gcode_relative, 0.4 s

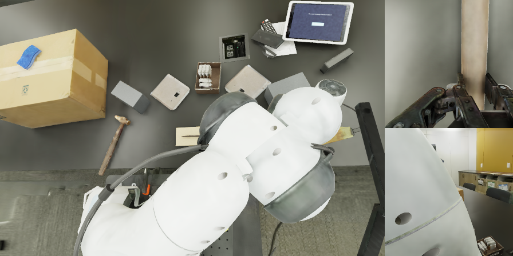R 372 -491 20, -17 -5 -98, -26 97 0, 30. Camera 147 -203 954, 28 20 -94, 3 -98 -20

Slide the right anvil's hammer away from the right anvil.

G91 G1 X0.5 Y0.1 Z-1.3 A0.1 B-0.1 C0.1 S5.6
